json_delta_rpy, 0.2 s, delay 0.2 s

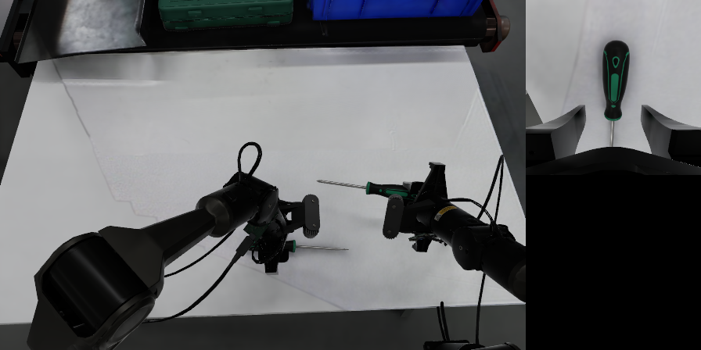R 308 -256 101, 66 8 -75, -75 11 -65, 31. L 236 0 55, -3 -21 -98, 100 -4 -2, 65. Camera 26 31 790, 44 0 -90, -3 -100 -1

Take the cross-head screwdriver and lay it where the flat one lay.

{"right": {"position": {"x": 2.1, "y": 11.0, "z": 5.5}, "rotation": {"roll": -0.8, "pitch": -1.9, "yaw": 2.8}, "grip": 0.00}, "left": {"position": {"x": 3.1, "y": 1.1, "z": 20.9}, "rotation": {"roll": -3.0, "pitch": 1.9, "yaw": 4.0}, "grip": 0.77}}
